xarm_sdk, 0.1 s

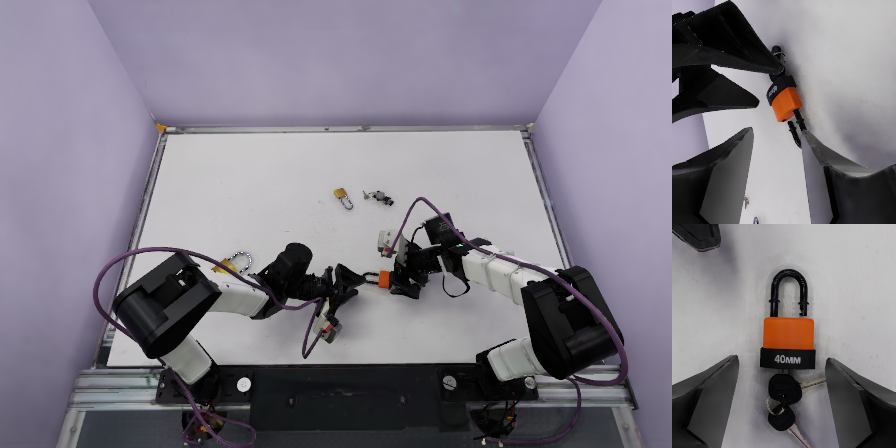R 238 -121 47, 13 71 -69, 98 -19 -1, 68. L 200 -29 74, -6 -92 -38, -39 38 -84, 36. Camera -156 7 953, 51 1 -86, 0 -100 -2
right.set_servo_cartesian([237.5, -120.6, 46.8, -179.1, -46.2, 78.4])
right.set_gripper_position(657)
left.set_servo_cartesian([200.3, -29.4, 73.6, -114.5, -22.7, -174.0])
left.set_gripper_position(349)

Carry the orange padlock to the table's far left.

right.set_servo_cartesian([243.8, -118.5, 33.7, -179.6, -45.9, 77.4])
right.set_gripper_position(662)
left.set_gripper_position(347)
